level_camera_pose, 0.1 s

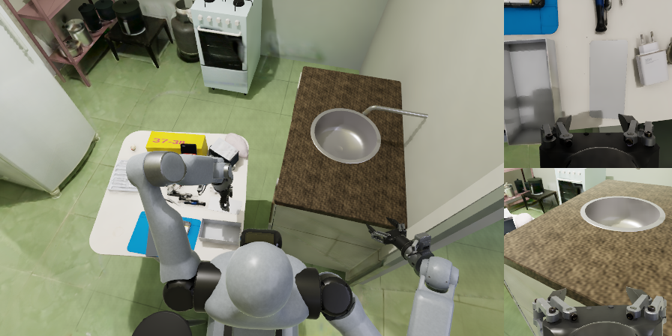R 497 1073 401, -24 57 79, 96 0 29, 90. L -99 1217 537, 12 99 -2, 14 1 99, 72. Camera 1311, 0 86 52, 100 0 0
R624768350476557579596500529090 L475804384512599498514501599072

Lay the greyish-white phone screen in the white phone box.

L481811390502600500517500599081
